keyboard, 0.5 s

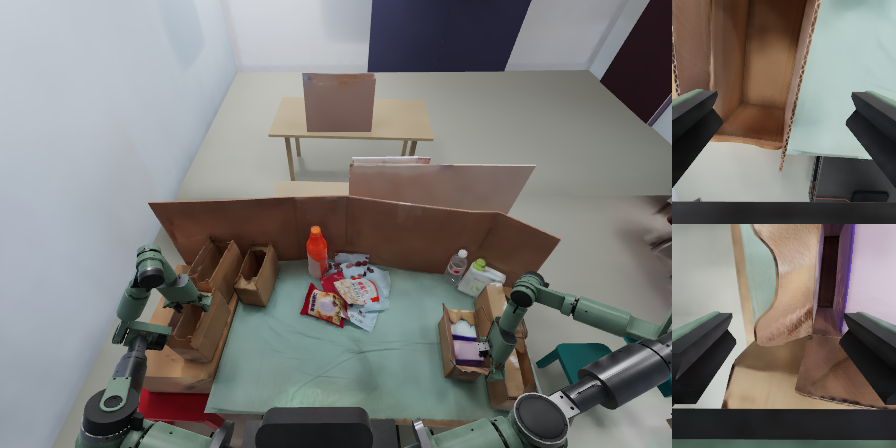R 483 1066 324, -2 97 -24, 8 24 97, 68. L -491 984 486, 0 100 1, 100 -1 4, 75. Camera 1254, 0 75 67, 100 1 0

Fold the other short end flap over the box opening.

R> f16 w16 z2
